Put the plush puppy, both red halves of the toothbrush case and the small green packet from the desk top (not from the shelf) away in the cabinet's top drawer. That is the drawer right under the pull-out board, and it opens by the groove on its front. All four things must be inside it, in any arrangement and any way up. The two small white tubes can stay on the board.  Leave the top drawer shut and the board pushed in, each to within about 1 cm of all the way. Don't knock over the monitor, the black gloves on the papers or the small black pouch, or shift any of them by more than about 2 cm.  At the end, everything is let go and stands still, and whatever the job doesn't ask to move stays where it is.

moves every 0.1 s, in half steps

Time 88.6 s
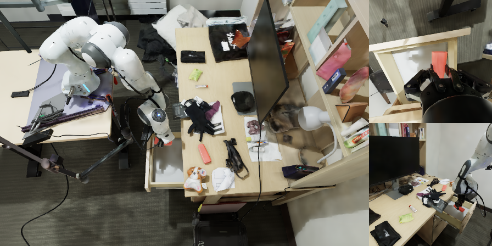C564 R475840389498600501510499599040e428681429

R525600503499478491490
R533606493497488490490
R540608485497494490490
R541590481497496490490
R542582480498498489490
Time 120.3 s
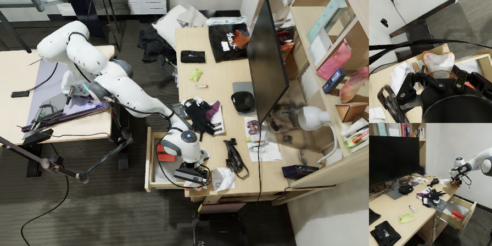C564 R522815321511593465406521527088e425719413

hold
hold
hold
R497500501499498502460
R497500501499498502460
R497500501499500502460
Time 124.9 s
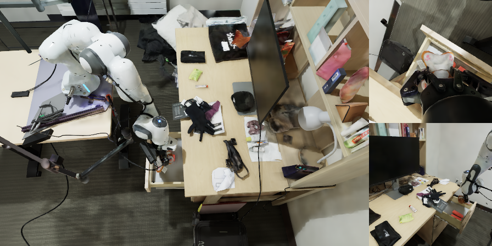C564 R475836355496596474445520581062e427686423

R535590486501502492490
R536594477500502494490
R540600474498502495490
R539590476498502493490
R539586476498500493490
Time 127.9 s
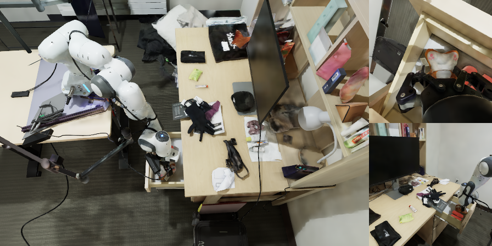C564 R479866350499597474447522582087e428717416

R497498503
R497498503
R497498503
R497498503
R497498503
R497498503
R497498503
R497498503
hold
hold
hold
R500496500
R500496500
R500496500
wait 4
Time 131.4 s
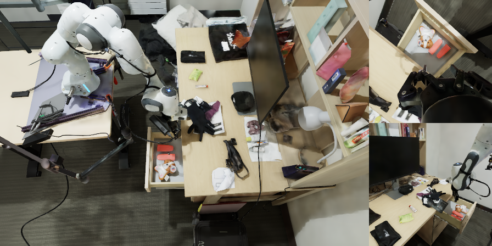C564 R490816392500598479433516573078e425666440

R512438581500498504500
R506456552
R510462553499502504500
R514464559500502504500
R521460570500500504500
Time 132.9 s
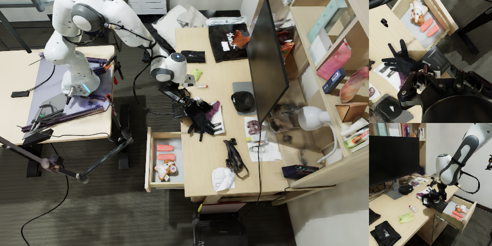C564 R500800432500599485421510561078e418654454

R533490570506502502500
R539492579506502502500
R537494561
R540496564504502501500
R542500569504502501500
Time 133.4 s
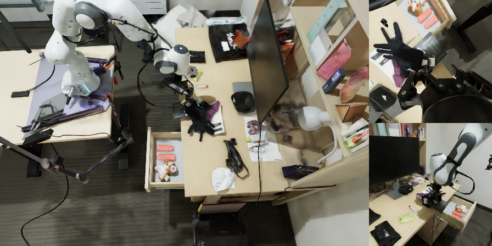C564 R504799446501599488418507557078e419654457

R547502580506502502500
R542506563504504501500
R545510566506504502500
R548514572506502502500
R552516582507502503500
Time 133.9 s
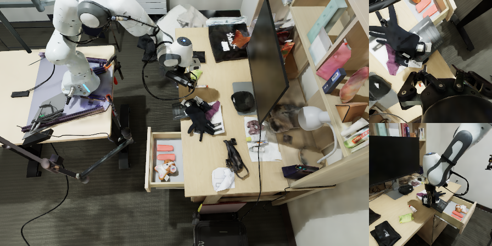C564 R508798459501600491415506552078e420655460

R545516566506502502500
R547516569506502502500
R549516574506502502500
R554516584506502502500
R547516567506504502500
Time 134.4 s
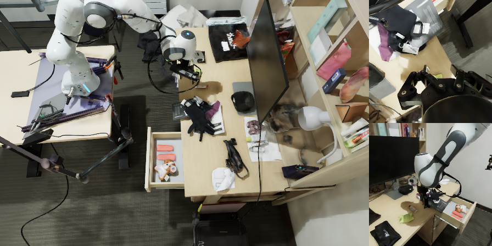C564 R513798473501600494412504548078e423657463

R548516572506502502500
R548518576506502502500
R551518581507502503500
R546518571506504502500
R544518564506504502500
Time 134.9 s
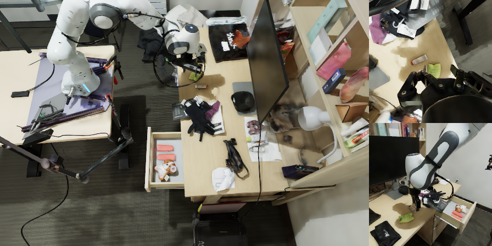C564 R518798486502600497410503543078e426661466

R542518554506504502500
R539516549505506504500
R535516543505506504500
R533516538503506503500
R530516533503506503500
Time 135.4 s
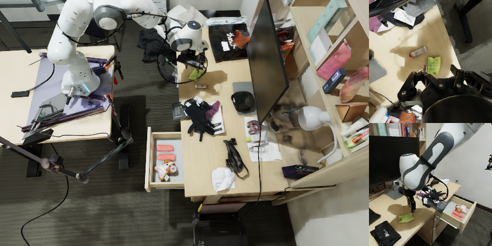C564 R521798494502600499409502541078e428663468

R527516530503506503500
R527516530503506503500
R526516527503506503500
R526516527503506503500
R524516522503508503500
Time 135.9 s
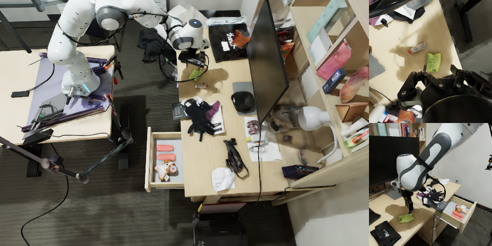C564 R522799497502600500408502539078e429665469

R521516517503508503500
R520514514503508503500
R519514512503508503500
R517514511501508503500
R517514511501508503500
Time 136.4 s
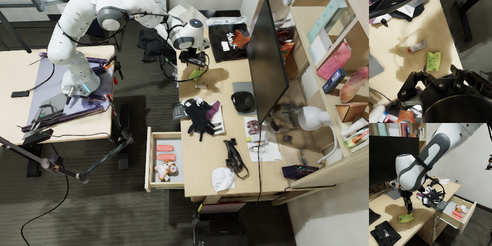C564 R523799498501600500408501540078e429666470

R518512509501506503500
R516508504
R513504499
R508500495
R501498496
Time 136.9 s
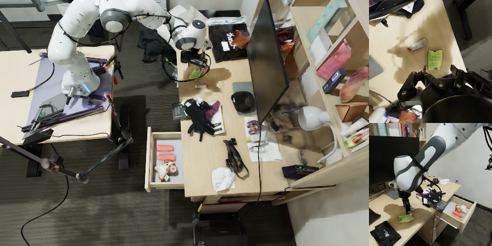C564 R525801500500600501409500542078e431668471

R499496497
R496496499
R496496499
R496496499
R496496499
R496496499
R496496499
R496496499
R496496499
R496496499
R496496499
R496498499
R496500499
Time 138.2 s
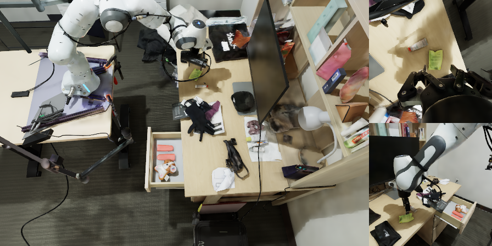C564 R525800499500600501409500542078e431668471

R494500498
R494500498
hold
hold
hold
hold
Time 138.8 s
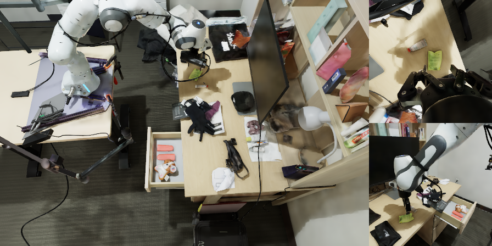C564 R524800499500600500409500542078e431668471

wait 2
R510528502501506498500
R515552501501510498500
R516554504501510498500
R521566508501508496500
R524568511501506496500
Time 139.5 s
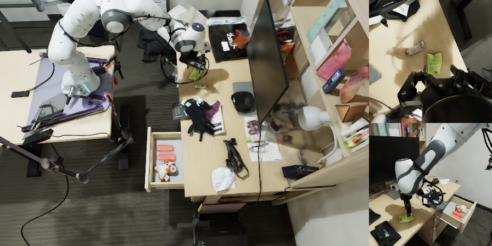C564 R523806498499600500411499546078e432670471

R528566511
R530552511
R531546509
R531542509
R529540509
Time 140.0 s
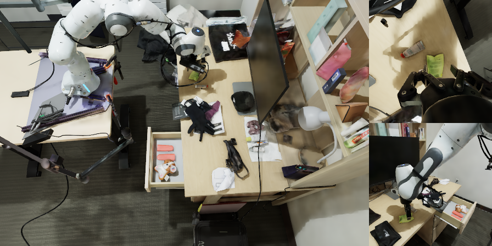C564 R523812498498600500412499548078e435675472

R527538508
R526536510
R526536510
R527536508
R527532508
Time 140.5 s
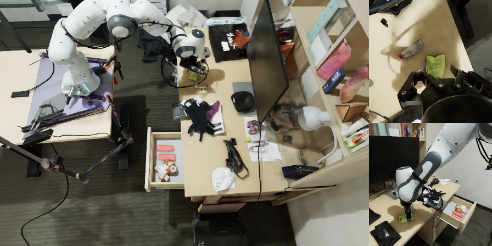C564 R524816499498600500412498548078e436677472

R525530507
R525524507
R525522507
R525520507
R525518507
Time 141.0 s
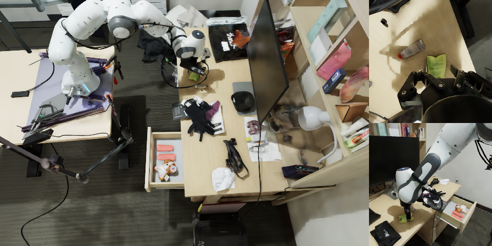C564 R525817499499600501412499548078e437678472

R519518505
R514514503
R508508501
R504502500
hold
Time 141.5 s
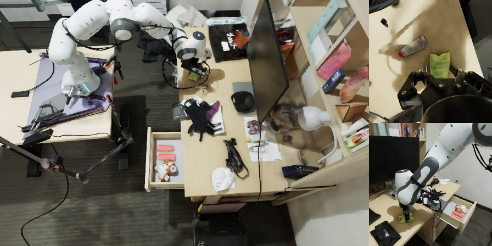C564 R527820500501600501412500548078e438681473

R499494497
R496496499
R496496499
R496496499
R496496499
R496496499
R496496499
R496496499
R496496499
R496496499
R496496499
R494496498
R494498498
R494498498
R494500500
R494500498
R494500498
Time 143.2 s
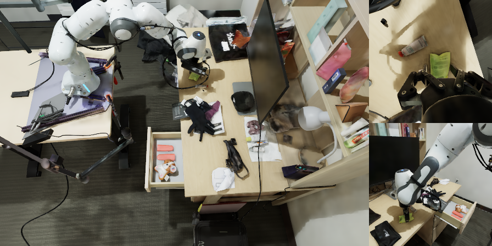C564 R527819500501600501412500548078e438681473

R496500499500500500460
R498498499500500500460
R500500500500500500460
R502500501500500500460
R502500501500500500460
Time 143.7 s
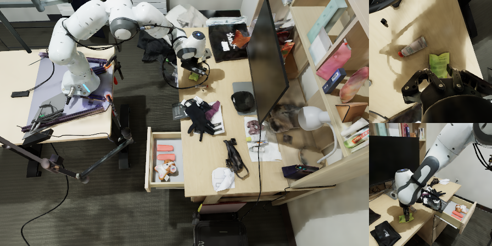C564 R527819499501600500412500548054e438681473

R500502500500500500460
R500502500500500500460
R500502500500500500460
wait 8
R501466498
R499430497
R488416474499506502490
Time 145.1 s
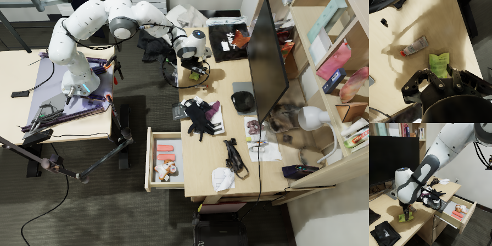C564 R528816499502600500412501548054e437679472

R472414451500512504490
R460426436500514506490
R451448426502518507490
R445462424502520507490
R444472423503522508490
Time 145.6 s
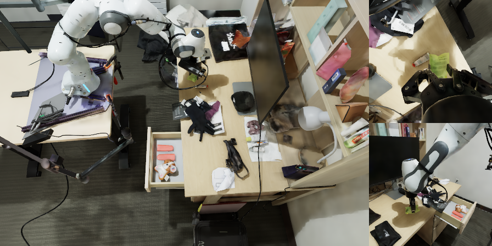C564 R523806485499600498417501556054e432669467

R455478444504516506490
R457476445502516505490
R458474441503518503490
R457472432503520503490
R464476448503516503490
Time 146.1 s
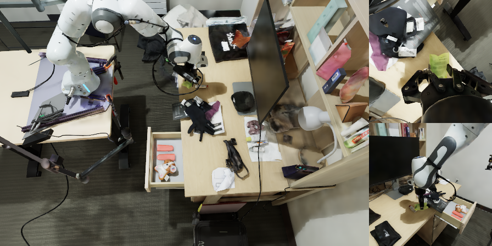C564 R515804471496600497423499564054e428663463

R466474444503518503490
R464474443503518503490
R459474433503520503490
R466476449503516503490
R465474446503518503490
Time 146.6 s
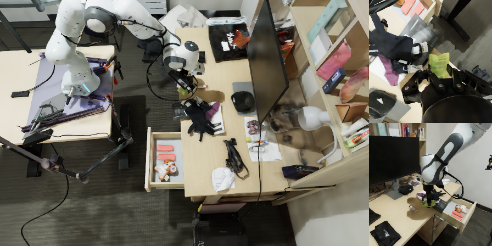C564 R509801458493600496430498572054e424659459

R464474443503518503490
R461472434503520503490
R466476449505516504490
R465474446505518504490
R464474443505518504490
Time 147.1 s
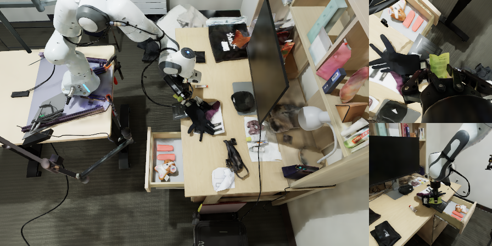C564 R503799445491600496439497579054e420656455

R461474434503520503490
R470478450503516503490
R469482447503516503490
R467486445504518501490
R465488433504522501490
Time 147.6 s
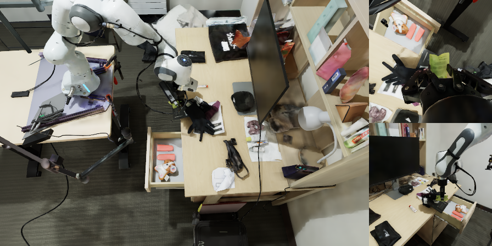C564 R497797431489599496447497585054e417654452

R472488449504518501490
R476496446504520500490
R476504444504520500490
R474510434504524500490
R483510449503520497490
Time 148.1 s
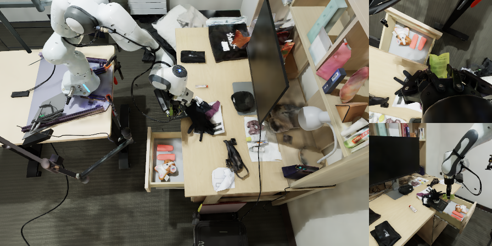C564 R490798418487599497459497591054e416653448

R488522448504520495490
R493534446503522493490
R494548438501524492490
R500544449501518492490
R503552448502518490490
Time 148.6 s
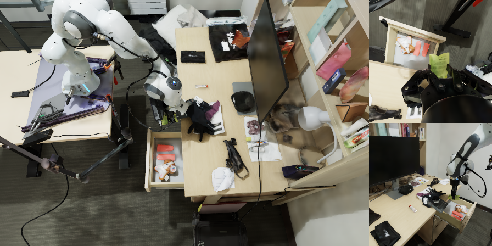C564 R485803406488599498470498595054e417656443

R507560447502520490490
R507568441501524487490
R512558451500518489490
R515564448500518489490
R519568445500520489490
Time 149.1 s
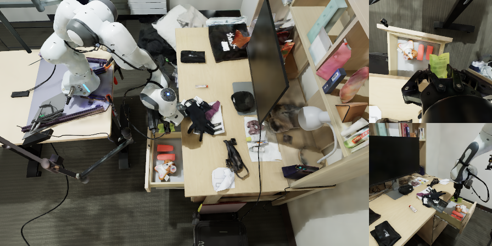C564 R481813397491600499481499598054e419661438

R519576439499522487490
R522566448500518489490
R520572448500518489490
R521576446500518489490
R520584441499520487490
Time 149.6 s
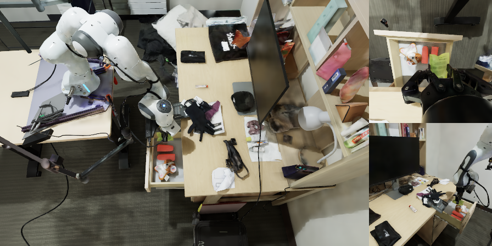C564 R479824388494600499492501600054e423669432

R522570453498516489490
R523580462500514489490
R527588469500512489490
R529600475500510489490
R529584479502508490490
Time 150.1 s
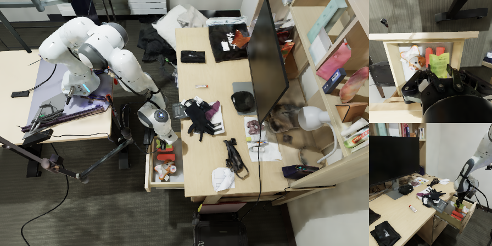C564 R478837382497600498499502600054e426680427

R529590485501506492490
R532594489501504492490e523592479
R533598491501504492490
R533588493501504492490
R531582492501502492490
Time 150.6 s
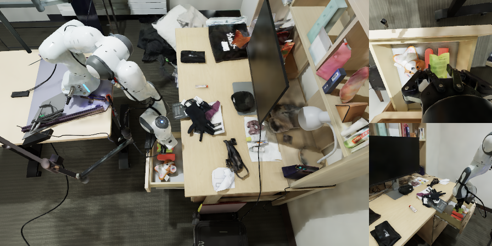C564 R478851382497600498501502600054e430692424

R529572492501502492490
R529556492501502492490
R529550492501502492490
R528546494501502492490
R528542494501502492490
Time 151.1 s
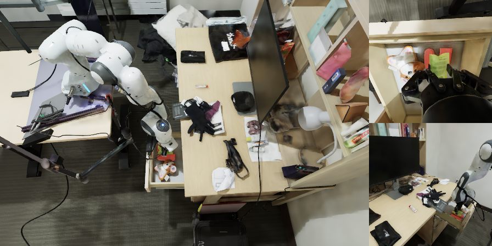C564 R478859381497600498501502600054e431700423

R526540495501502492490
R526536495501502492490
R523534496501502492490
R523534496501502492490
R523532496501502492490
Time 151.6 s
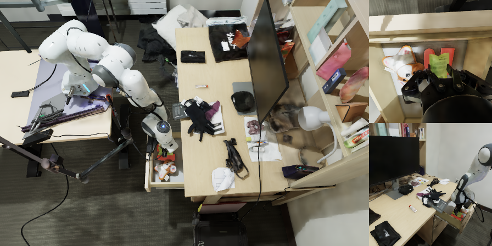C564 R478863381497600497500503600054e431704423

R523528496501502492490
R523524496503502493490
R523520496503502493490
R522518498503502493490
R520516497503502493490
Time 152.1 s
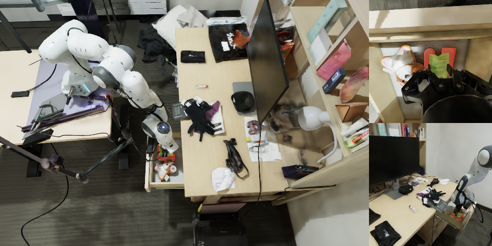C564 R479865381497600497500503600054e431706422

R520514499503502493490
R520514499502502494516
R520514499502502494516
R516512497502500494516
R510510497501498496511
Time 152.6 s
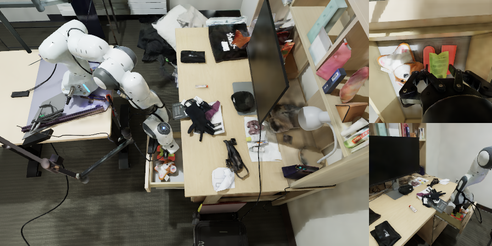C564 R481866381499600498502502600069e431707422

R505506498
hold
hold
hold
hold
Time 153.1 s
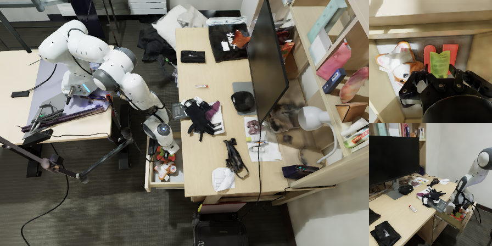C564 R482867381500600499501501600070e431708421

hold
hold
hold
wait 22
R498456499
R500410500
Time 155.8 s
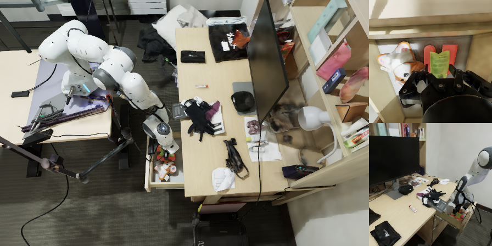C564 R481865380500600498501502600070e431705422

R499368502
R495342507
R465344513503496497500
R433354518506490496500
R405396520507484492500
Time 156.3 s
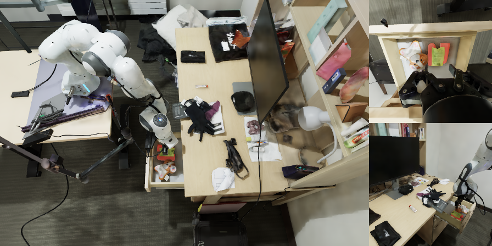C564 R480840379503600497499503600070e426685423

R393432517507480488500
R390458514508476484500
R422478513508482486500
R431482508506480485500
R436482506505476482500
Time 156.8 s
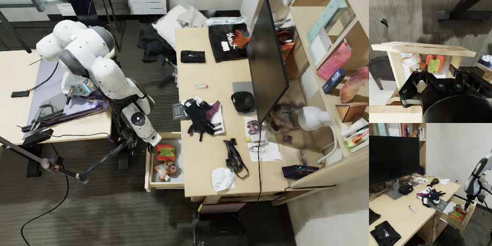C564 R461834380510600501488501599070e412673414

R430480505505472481500
R448482502504480484500
R446490490508478486500
R446498484507474488500
R439506479509470486500
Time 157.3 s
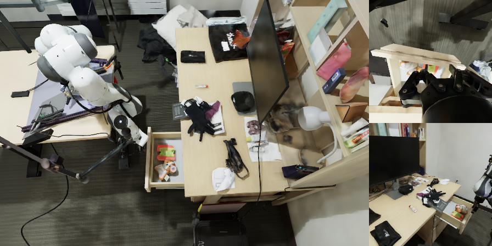C564 R447834380516599506475498597070e397672404

R443530470513472488500
R453554465517474489500
R467572462521476491500
R498588465520484486500
R523594468517494483500
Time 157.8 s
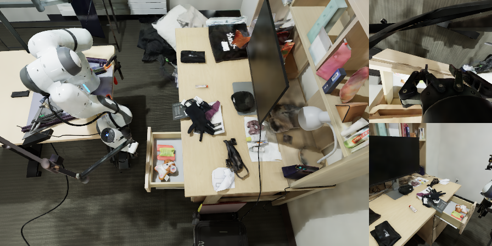C564 R434842377518597517463491592070e382679394

R536590473513498482500
R538582478511500483500
R536562477509500486500
R537548476507500488500
R537538476506500489500
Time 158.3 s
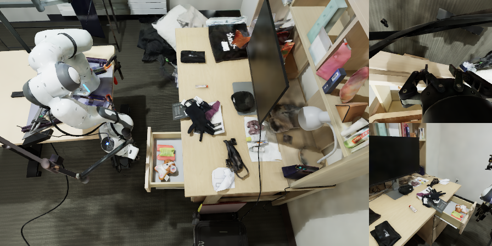C564 R437854377524595522463488592070e378693388

R536532477505500491500
R534528479504500491500
R529526479504500491500
R529526481504500491500
R527524478503500493500
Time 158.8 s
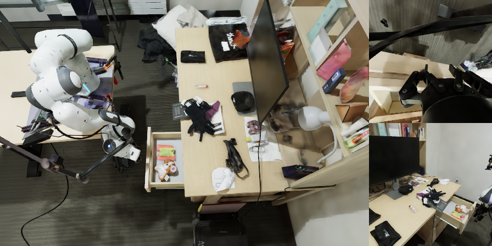C564 R439858377526594523464487592070e378698387

R527522478503500493500
R523518479503500493500
R520512480503498493500
R519510479502498494500
R518506481502498494500
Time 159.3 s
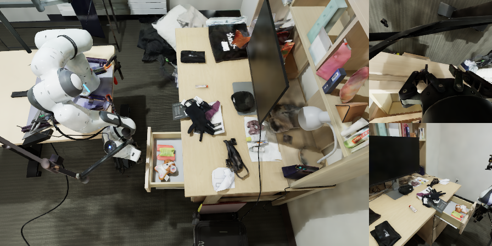C564 R440860376526594523464487593070e378700387

R518506481502498494500
R518506481502498494500
R513506483
R507506488
R504504495
